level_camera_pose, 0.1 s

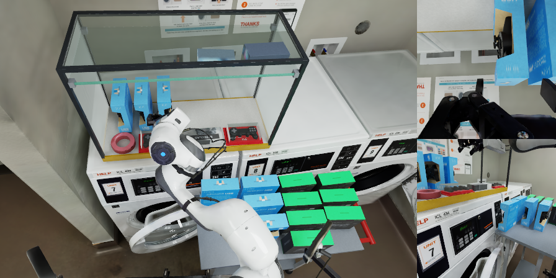R -108 781 674, -7 51 86, -100 -1 -8, 71. Camera 1028, 5 81 58, 100 -7 0
R473695419493551586400499492071

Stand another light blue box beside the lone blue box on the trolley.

R470695425490552585401500489071
